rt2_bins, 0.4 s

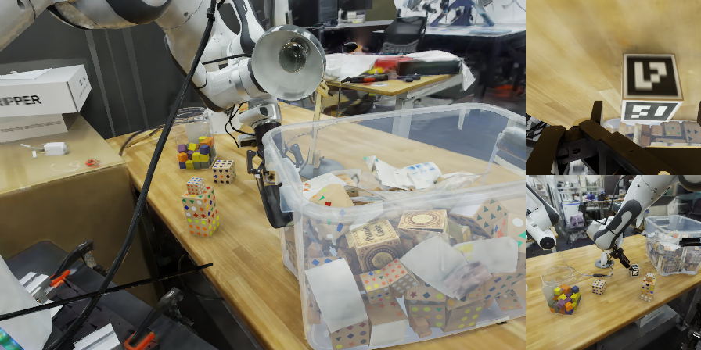R 599 -91 65, -45 -46 -77, 73 -68 -2, 86. Camera -10 -472 490, 72 51 -48, 54 -84 -7

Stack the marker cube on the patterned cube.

0 122 123 118 129 128 130 5
